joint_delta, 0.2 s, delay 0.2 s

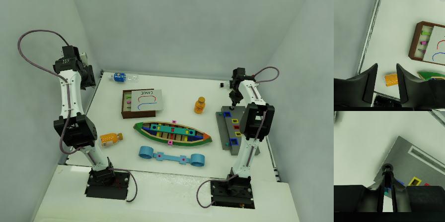R joints -2 123 109 -55 25 49, 480 -367 108, 30 -43 -85, -82 -57 0, 11. L joints 20 98 111 -68 0 0, 375 443 276, 53 19 -83, 34 -94 0, 39. Camera -195 21 944, 56 2 -83, 7 -100 2

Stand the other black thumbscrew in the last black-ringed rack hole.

R500502482522496495489 L500500500500500500501
